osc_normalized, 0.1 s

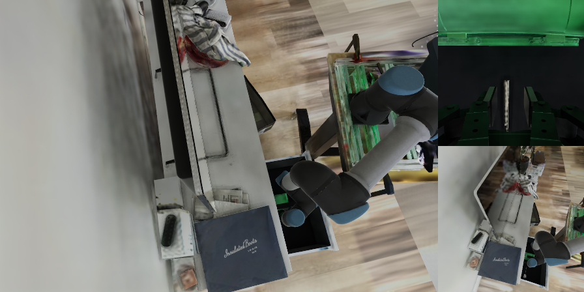R 268 405 103, 0 -3 -100, -99 -16 0, 26. Camera 621 479 1615, -1 -32 -95, -100 1 1

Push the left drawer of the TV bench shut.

[-0.028, 0.068, 0.143, -0.073, -0.019, 0.000, 0.38]
